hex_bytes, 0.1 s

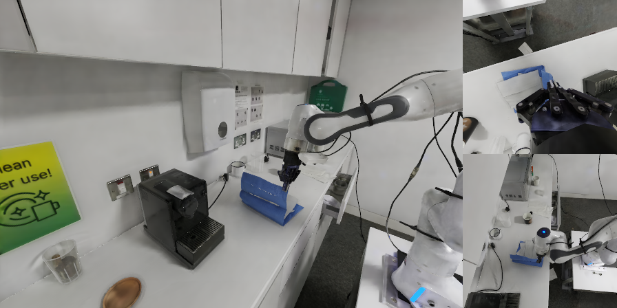R 224 413 665, -16 98 -13, -80 -20 -57, 3. Camera 590, 0 36 93, 100 1 0

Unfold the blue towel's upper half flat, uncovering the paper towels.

80E88182187A7FE808FF0
